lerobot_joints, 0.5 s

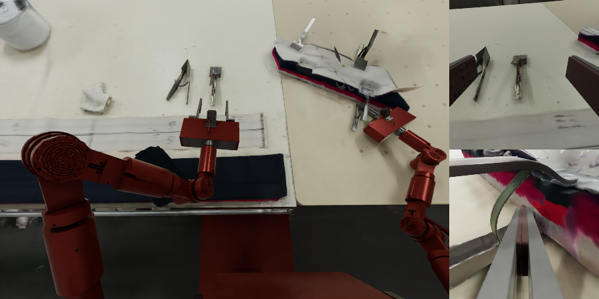R joints 133 -69 -63 -39 69 63 -86, 663 -446 11, 82 49 -29, 51 -86 0, 0. L joints -28 88 51 -119 -24 79 -142, 564 175 175, 95 -3 -31, -5 -100 -6, 80. Camera 234 136 716, 30 0 -95, 1 -100 0
{"right_j1.pos": 132.6, "right_j2.pos": -68.5, "right_j3.pos": -62.9, "right_j4.pos": -38.9, "right_j5.pos": 69.1, "right_j6.pos": 63.3, "right_j7.pos": -86.3, "right_grip.pos": 0, "left_j1.pos": -27.8, "left_j2.pos": 88.4, "left_j3.pos": 51.3, "left_j4.pos": -119.4, "left_j5.pos": -23.8, "left_j6.pos": 79.3, "left_j7.pos": -141.7, "left_grip.pos": 85}

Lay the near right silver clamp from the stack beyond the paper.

{"right_j1.pos": 131.6, "right_j2.pos": -69.0, "right_j3.pos": -63.0, "right_j4.pos": -40.8, "right_j5.pos": 68.9, "right_j6.pos": 63.1, "right_j7.pos": -85.6, "right_grip.pos": 40, "left_j1.pos": -27.7, "left_j2.pos": 88.1, "left_j3.pos": 51.7, "left_j4.pos": -119.1, "left_j5.pos": -23.7, "left_j6.pos": 79.3, "left_j7.pos": -141.7, "left_grip.pos": 85}
